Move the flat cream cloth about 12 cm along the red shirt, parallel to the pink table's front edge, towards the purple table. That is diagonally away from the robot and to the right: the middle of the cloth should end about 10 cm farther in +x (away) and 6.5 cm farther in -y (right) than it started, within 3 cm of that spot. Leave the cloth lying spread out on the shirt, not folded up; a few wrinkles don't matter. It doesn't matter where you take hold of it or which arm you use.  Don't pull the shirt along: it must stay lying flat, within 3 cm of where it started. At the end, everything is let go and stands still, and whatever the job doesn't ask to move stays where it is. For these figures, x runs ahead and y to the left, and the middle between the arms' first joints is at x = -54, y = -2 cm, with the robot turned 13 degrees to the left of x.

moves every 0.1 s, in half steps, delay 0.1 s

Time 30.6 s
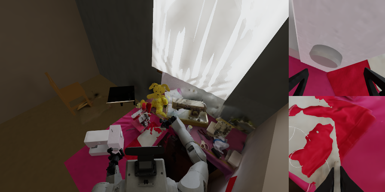C545 R545823438441581508512499599009e598760329 L433791357495558581586461533089e467778210

hold
R500500500500500500522
R500500500500500500522
R502500501500500500518
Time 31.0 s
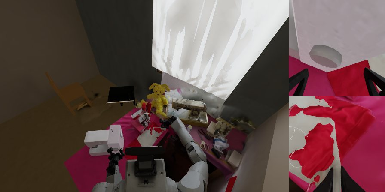C545 R545823438441581508512499599027e598760329 L433791357495558581586461533089e467778210

hold
hold
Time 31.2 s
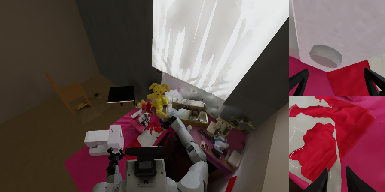C545 R545823438441581508512499599029e598760329 L433791357495558581586461533089e467778210

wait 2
R500480500
R500460500
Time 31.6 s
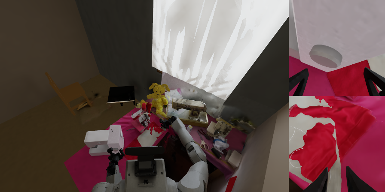C545 R545822438441581507512500599029e599760329 L433791357495558581586461533089e467778210

R513436489
R532424480
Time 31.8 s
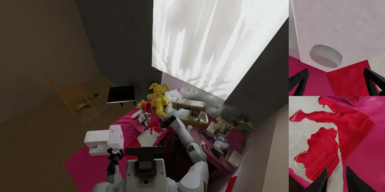C545 R543817437441580506510500599029e601759328 L433791357495558581586461533089e467778210

R559428464
R573442452
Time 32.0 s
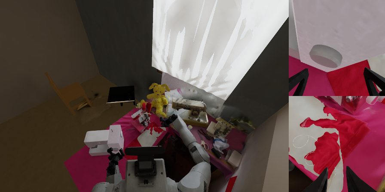C545 R547807435440580508511498599029e607757326 L433791357495558581586461533089e467778210

R550480460
R524504480
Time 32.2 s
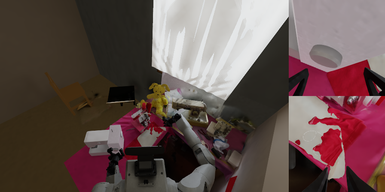C545 R554803431441580508511498599029e612756322 L433791357495558581586461533089e467778210

R499508496
R490502497
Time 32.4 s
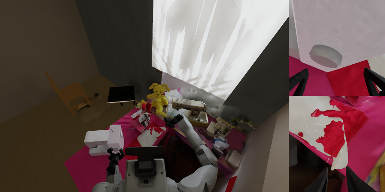C545 R555804430442581508512499599029e614755321 L433791357495558581586461533089e467778210

R494500498
hold
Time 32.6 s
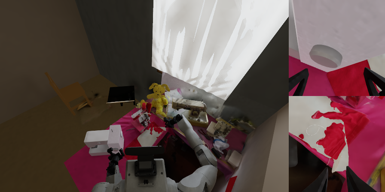C545 R554804430441581508511499599029e614756321 L433791357495558581586461533089e467778210

hold
hold
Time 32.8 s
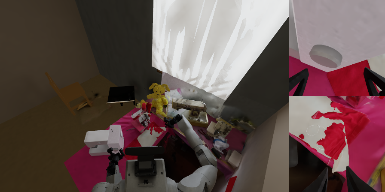C545 R554804430442581507511499599029e614756321 L433791357495558581586461533089e467778210

hold
hold
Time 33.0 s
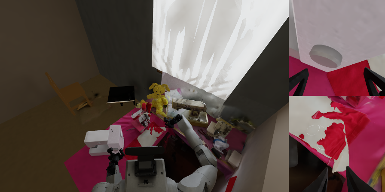C545 R554804430441581507512499599029e614756321 L433791357495558581586461533089e467778210

hold
hold
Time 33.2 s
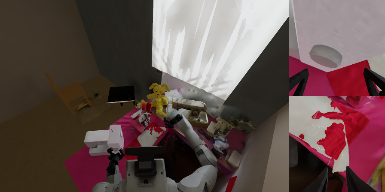C545 R554804430441581507512499599029e614756321 L433791357495558581586461533089e467778210

hold
hold
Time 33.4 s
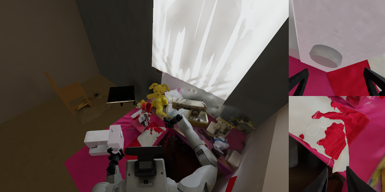C545 R554804430441581507512499599029e614756321 L433791357495558581586461533089e467778210

hold
hold
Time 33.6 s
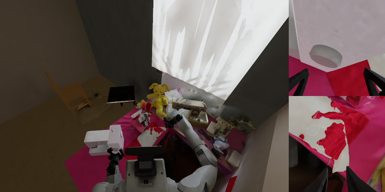C545 R554804430441581507512499599029e614756321 L433791357495558581586461533089e467778210

hold
hold
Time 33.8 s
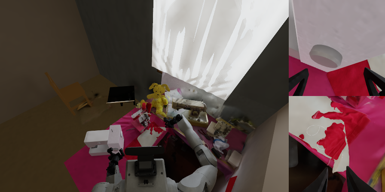C545 R554804430441581507512499599029e614756321 L433791357495558581586461533089e467778210

done
